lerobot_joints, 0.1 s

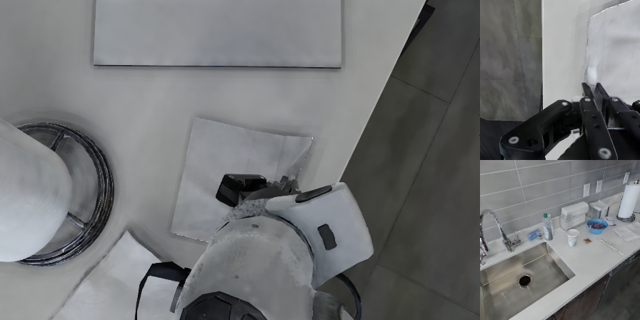R joints -52 59 -1 -73 -27 153 53, 683 475 44, 44 4 -90, -10 100 0, 8. Camera 575 477 750, 16 8 -98, 49 -87 0
{"j1.pos": -52.4, "j2.pos": 58.7, "j3.pos": -1.4, "j4.pos": -73.5, "j5.pos": -26.5, "j6.pos": 153.0, "j7.pos": 52.8, "grip.pos": 9}

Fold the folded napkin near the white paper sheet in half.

{"j1.pos": -50.1, "j2.pos": 56.0, "j3.pos": -4.0, "j4.pos": -77.4, "j5.pos": -28.7, "j6.pos": 157.6, "j7.pos": 54.7, "grip.pos": 0}
